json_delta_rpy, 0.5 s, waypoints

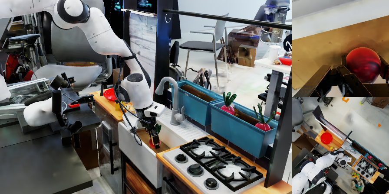R 610 -215 28, 26 -6 -96, 21 98 -1, 52. Camera 48 -1166 735, 44 81 -39, 88 -48 0

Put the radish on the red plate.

{"arm": {"position": {"x": -0.4, "y": 3.5, "z": 1.3}, "rotation": {"roll": 0.6, "pitch": 0.2, "yaw": -0.4}, "grip": 0.13}}
